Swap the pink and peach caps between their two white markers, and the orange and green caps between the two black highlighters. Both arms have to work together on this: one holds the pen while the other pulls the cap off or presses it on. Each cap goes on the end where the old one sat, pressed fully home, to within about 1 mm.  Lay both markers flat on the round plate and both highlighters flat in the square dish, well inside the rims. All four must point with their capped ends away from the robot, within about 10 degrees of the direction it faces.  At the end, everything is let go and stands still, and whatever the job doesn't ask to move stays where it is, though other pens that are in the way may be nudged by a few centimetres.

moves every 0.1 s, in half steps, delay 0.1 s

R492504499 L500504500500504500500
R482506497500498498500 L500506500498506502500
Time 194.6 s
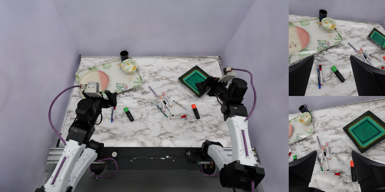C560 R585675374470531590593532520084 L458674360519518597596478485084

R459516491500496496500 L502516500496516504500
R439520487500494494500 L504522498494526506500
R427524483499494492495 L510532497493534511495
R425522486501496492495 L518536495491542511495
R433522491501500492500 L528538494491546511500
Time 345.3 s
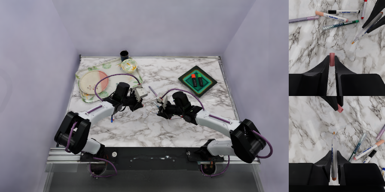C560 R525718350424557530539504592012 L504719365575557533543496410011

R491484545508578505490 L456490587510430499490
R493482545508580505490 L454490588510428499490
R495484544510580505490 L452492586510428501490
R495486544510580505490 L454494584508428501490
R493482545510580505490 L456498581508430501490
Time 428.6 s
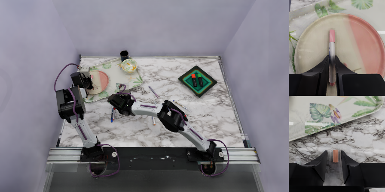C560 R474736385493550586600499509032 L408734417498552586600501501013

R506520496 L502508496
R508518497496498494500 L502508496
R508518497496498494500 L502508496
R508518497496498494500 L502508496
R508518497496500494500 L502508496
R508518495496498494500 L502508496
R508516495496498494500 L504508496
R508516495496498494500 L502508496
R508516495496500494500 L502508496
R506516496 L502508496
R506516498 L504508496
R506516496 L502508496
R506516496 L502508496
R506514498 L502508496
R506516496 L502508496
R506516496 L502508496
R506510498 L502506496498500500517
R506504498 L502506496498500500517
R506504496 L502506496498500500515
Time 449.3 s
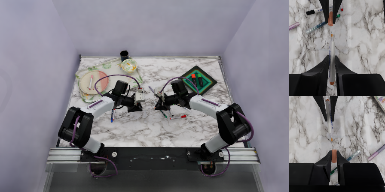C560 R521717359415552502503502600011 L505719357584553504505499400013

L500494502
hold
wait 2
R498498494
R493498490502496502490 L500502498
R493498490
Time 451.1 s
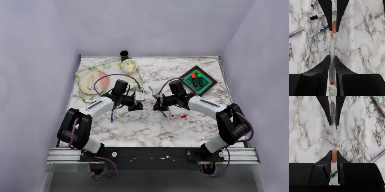C560 R518717357414551500501501600011 L506717358585552505504502400013

R504500496 L499510492
R504500496 L498512494
R504502494 L498508496
R504502496 L498506498
R504502496
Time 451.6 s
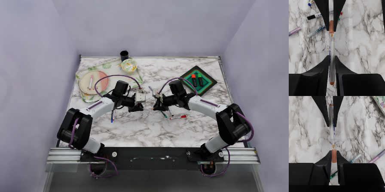C560 R518716357414551500501500600011 L506718356585552504504500400013

R504504496
R504506494
R504506494
R502506496
hold
hold
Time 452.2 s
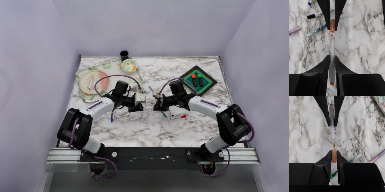C560 R519716356414551500501501600011 L506718356585553504504500400013

hold
L502500498500502500490
L504500498
R498502496500498500490 L506500496500504500490
R498502496 L506500496
R496502494 L506500496
R496502494500496500490 L504500496
R496502494 L504500496500504500490
R498502496 L504500496
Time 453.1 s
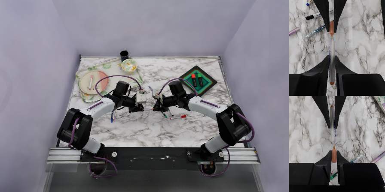C560 R518717356414551500500501600011 L507718356585553503503500400013

R496502494 L504500496
R496502494 L506500496
R496502494 L506500496
R498502496500498500490 L504500496500504500490
R498500496 L504500496
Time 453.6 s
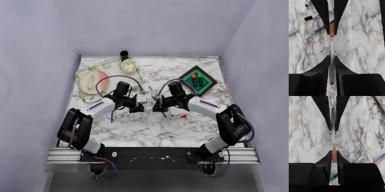C560 R517717354414552498499501600011 L508718355585553502502500400013

R496500496500498500490 L504500496
R496500494 L506500496
R496500494500496500490 L506500496500504500490
R496500496 L504498498
R498500496
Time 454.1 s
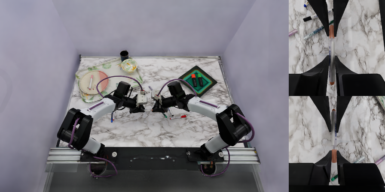C560 R517717354414552498498501600011 L508718354585553501501501400013

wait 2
R498500496 L502498498
R496500496 L504498498
R494498494 L506498496
R494498494 L506498496500504500490
R492498495500496502490 L506498496
R492498495 L508496497
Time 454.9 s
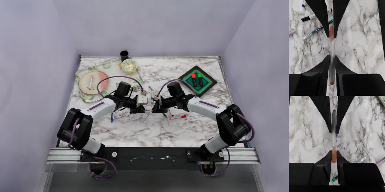C560 R517717353415552496497502600011 L509719353585553500500500400013

R490496497502496504490 L510496499502504498490
R486494499504494506490 L512496499502506496490
R484494499505494508490 L514494501504506494490
R480494499507492510490 L518496501505508492490
R476494500507492512490 L522494500505508490490
R472494500509490515490 L526496500507510487490
R472492500509490515490 L526494500507510487490
R472490500509490513490 L524492500507510487490
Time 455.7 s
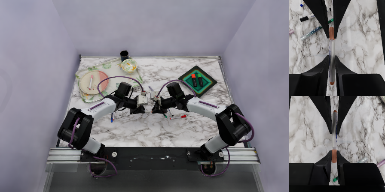C560 R516718352415552496496502600011 L509719353584554499499499400013

R472486500509490513490 L524488500509510487490
R472484500509490513490 L524488500509510487490
R472484500509490513490 L524488500509510487490
R472484500509490513490 L524488500509510487490
R478484502507492512490 L518486501507508489490
R486482503507494508490 L512482503506504494490
